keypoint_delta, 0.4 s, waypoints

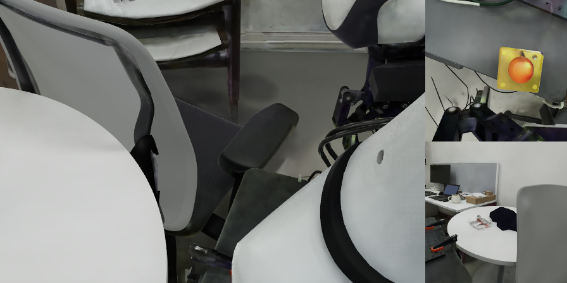R 244 608 519, 2 97 -24, -100 1 -4, 88. Camera 795, 0 75 66, 100 0 0

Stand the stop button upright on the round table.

R503589481492501492492497507
